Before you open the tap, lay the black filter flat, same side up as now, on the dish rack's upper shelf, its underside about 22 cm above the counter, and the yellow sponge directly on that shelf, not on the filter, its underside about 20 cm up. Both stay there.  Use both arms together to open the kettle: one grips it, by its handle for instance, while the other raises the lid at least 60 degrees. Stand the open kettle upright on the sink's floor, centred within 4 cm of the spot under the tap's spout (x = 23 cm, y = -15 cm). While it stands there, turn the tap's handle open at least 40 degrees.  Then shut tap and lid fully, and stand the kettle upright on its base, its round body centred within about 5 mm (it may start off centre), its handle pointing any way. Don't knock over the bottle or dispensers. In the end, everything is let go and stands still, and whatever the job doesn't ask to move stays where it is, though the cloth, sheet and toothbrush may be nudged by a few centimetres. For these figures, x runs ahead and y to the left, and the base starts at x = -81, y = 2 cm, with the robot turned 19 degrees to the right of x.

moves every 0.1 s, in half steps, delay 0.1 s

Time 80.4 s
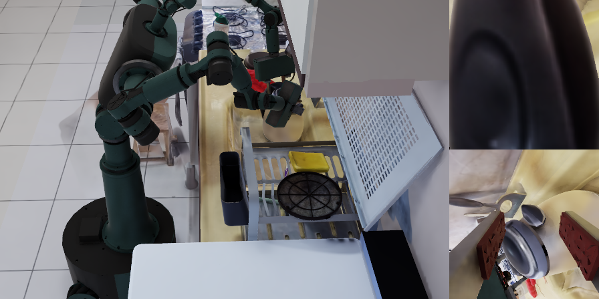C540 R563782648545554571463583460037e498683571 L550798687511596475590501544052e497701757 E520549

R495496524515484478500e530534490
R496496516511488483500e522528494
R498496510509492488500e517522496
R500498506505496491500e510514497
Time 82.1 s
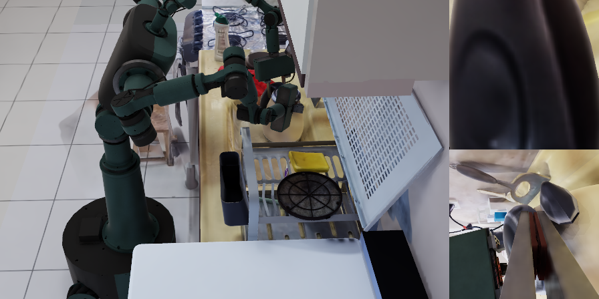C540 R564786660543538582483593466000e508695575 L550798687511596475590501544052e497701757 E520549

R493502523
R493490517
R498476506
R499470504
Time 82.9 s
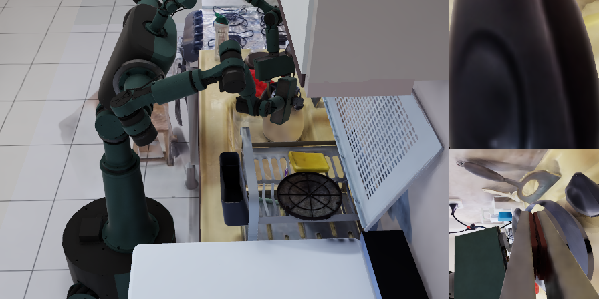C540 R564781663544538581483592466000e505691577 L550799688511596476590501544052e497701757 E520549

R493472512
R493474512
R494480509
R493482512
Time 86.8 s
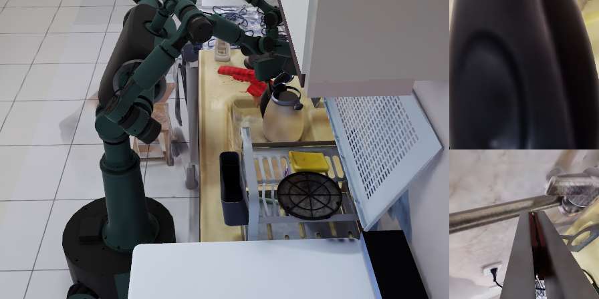C540 R587744665574545550463589475000e478674601 L551799687511596475590501543052e497701757 E520549

R519504501 L504516495501502503490
R517504500 L502514494503502503490
R514504501 L502512494
R513504501 L504512495501502503490
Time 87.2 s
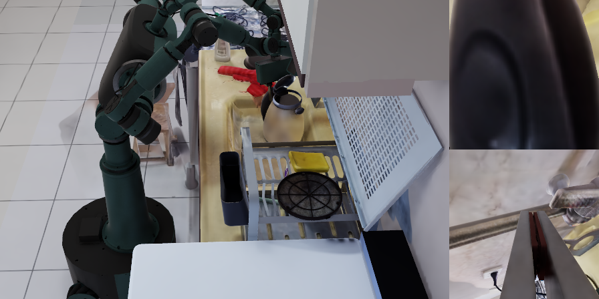C540 R590745665574545550463589475000e481675600 L552802686509597477591501543052e499704754 E520549

R511502500 L503510497
R510500502 L501508498
R508502501 L500506500
R508502501 L499504502
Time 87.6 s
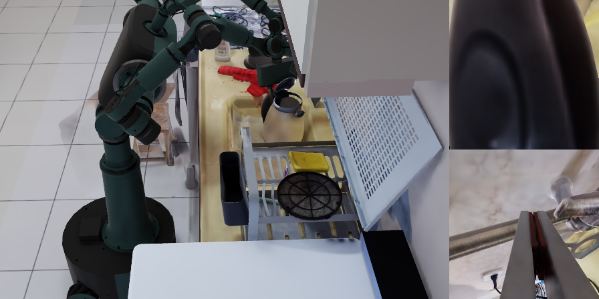C540 R593745665574545550463589475000e484677600 L552804685508597477591502542052e500707753 E520549

R507502503 L499502502
R506500502 L500504500
R506500500
R506500500 L497502501
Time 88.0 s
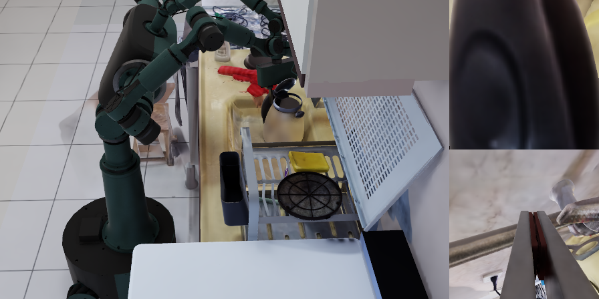C540 R594746666574545550463589475000e485678600 L552804686508597477591502542052e500707753 E520549

R504502501 L499502502
R504502501 L499502502
R504500500 L499504502
R504500500
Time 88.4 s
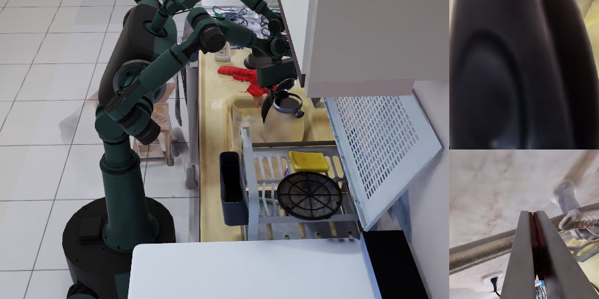C540 R595746666574545550463589475000e486678600 L552804686508597477591502542052e500707753 E520549

R504500501 L498502499
R504500501 L500502500
R504500501 L499504502
R504500500 L499504502
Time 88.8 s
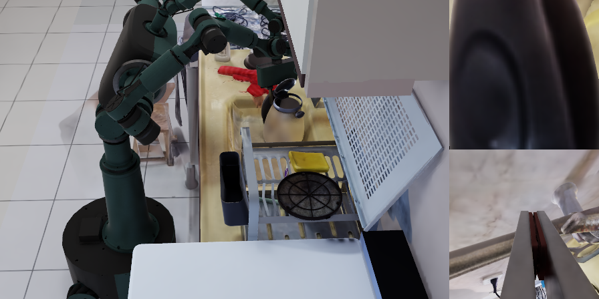C540 R596746666574545550463589475000e487679599 L552804685509597476591502542052e500707753 E520549

R504500500
R504500501 L500502500
R504500501
L500502500500500500528
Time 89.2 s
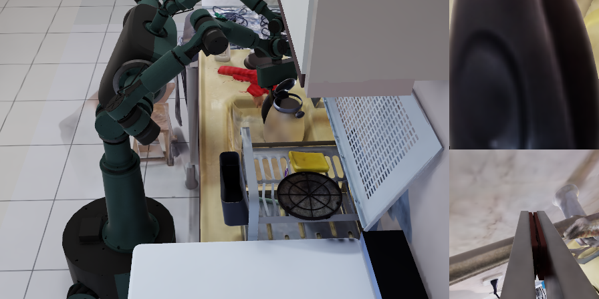C540 R597747666574545550463589475000e488680599 L552805685509597476591502542052e500707753 E520549

L500502500500500500528
L498500499500500500521
hold
hold
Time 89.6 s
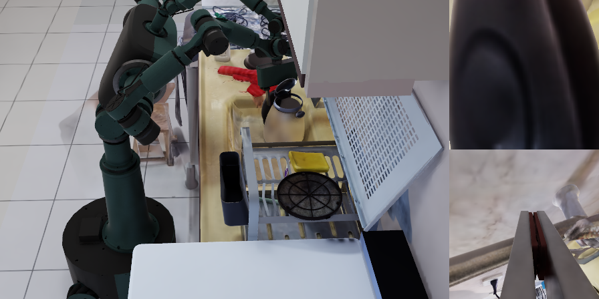C540 R598747666574545550463589475000e488680599 L552805685509597476591502542080e500707753 E520549

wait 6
R502512501
R502522501
R503524499
R502518501
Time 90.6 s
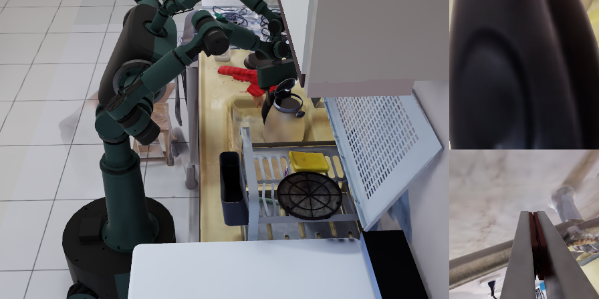C540 R598749666574545550463589474000e489681600 L552805685509597476591502542080e500707753 E520549

R492510499
R486506499
R485506500
R486508499
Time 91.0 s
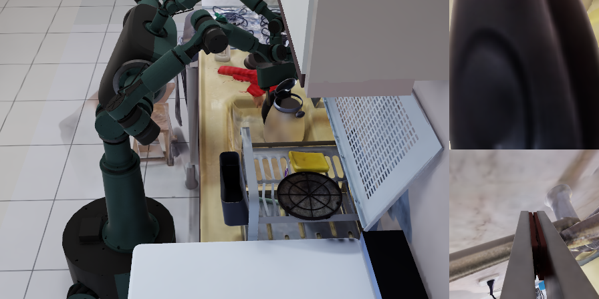C540 R597750666574544551464590475000e488681602 L552805685509597476591502542080e500707753 E520549

R486508497
R486508499
R492506499
R494506498
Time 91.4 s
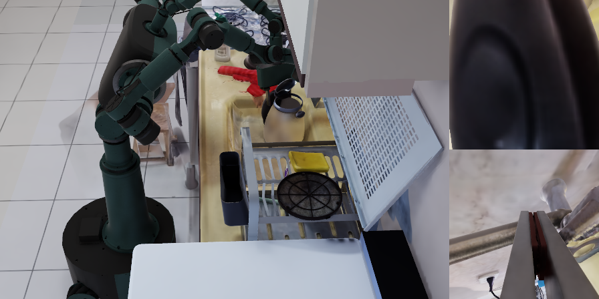C540 R594751666574544551464590475000e485680604 L552805685509597476591502542080e500707753 E520549

R493508497
R492510499
R494508500
R494506498
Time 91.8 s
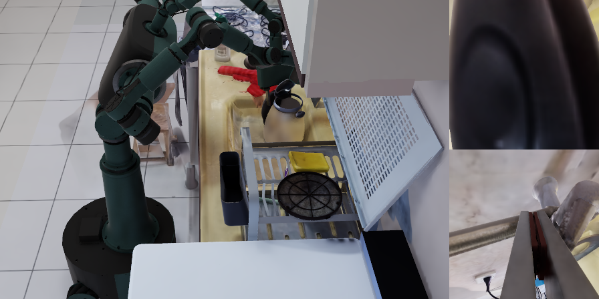C540 R593753666574545551463590475000e484680605 L552805685509597476591502542080e500707753 E520549

R494504498
R496504500
R496504500
R496504499
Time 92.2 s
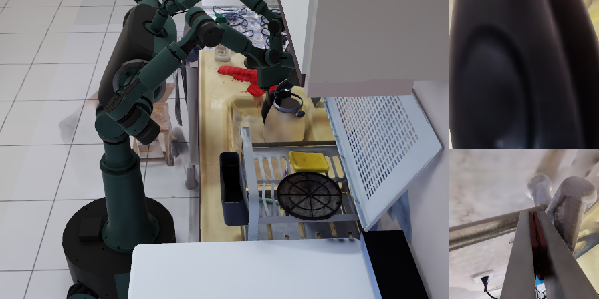C540 R591755666574545550463589475000e484680606 L552805685509597476591502542080e500707753 E520549

R498502499
R497502501e490502513
R496504500e490502515
R496504500
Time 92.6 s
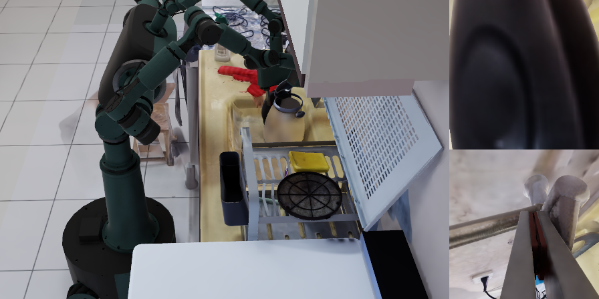C540 R591756665574545550462589475000e483681607 L552805685509597476591502542080e500707753 E520549

R496504500
R496502499
R496502499
R496504500
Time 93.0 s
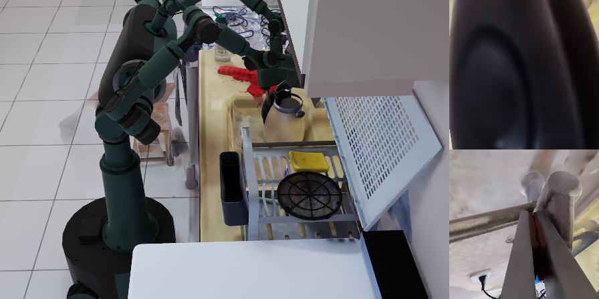C540 R590756665574545550463589474000e482681608 L552805685509597476591502542080e500707753 E520549

R497504501
hold
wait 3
R492494493
R484488487
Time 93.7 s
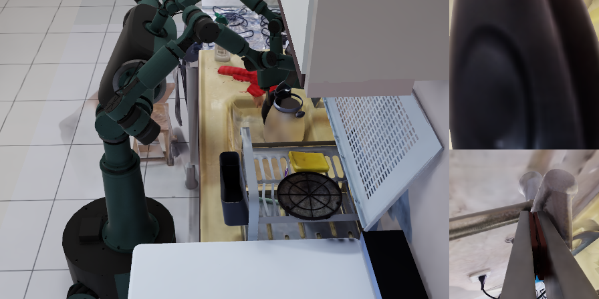C540 R589757665574545550463589474000e481680609 L552805685509597476591502542080e500707753 E520549

R479486488
R479486488
R482484486
R482484486
